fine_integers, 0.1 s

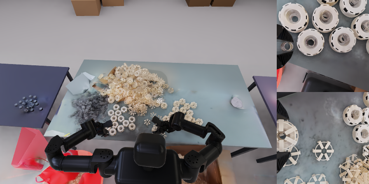R 361 -85 66, 19 37 -91, 90 -45 1, 63. L 304 350 39, 8 -24 -97, -94 -35 1, 17. Camera -116 49 1353, 56 3 -83, 5 -100 0
36088,-8452,6567,-24388,-15135,-5431,6252,30440,35049,3934,24451,-16953,3096,1708

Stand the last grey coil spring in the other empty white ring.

35751,-11939,6469,-24424,-15137,-5407,5120,30673,34986,6334,24448,-16979,3165,1602
